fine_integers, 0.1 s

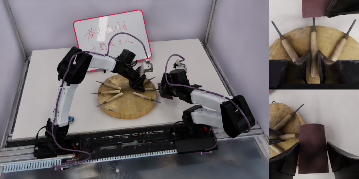R 237 -230 84, 87 8 -48, -8 -94 -32, 66. L 276 -119 64, -6 -77 -63, -100 7 1, 15. Camera -739 62 1041, 72 -10 -69, -13 -99 0
23743,-22964,8430,-24894,3474,-14527,6616,27624,-11912,6428,16292,-17321,7592,1512

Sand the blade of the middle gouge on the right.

24133,-22849,8980,-24571,3535,-14785,4638,26423,-10503,4077,16928,-17412,6561,0
